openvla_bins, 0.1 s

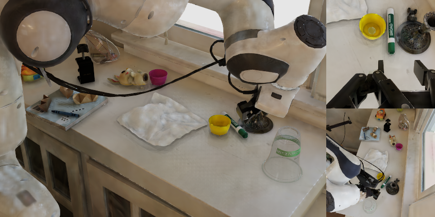R 223 15 1068, -10 43 90, 90 -34 27, 50. Camera 696, 0 -84 -54

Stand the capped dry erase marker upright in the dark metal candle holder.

128 129 131 127 128 129 146
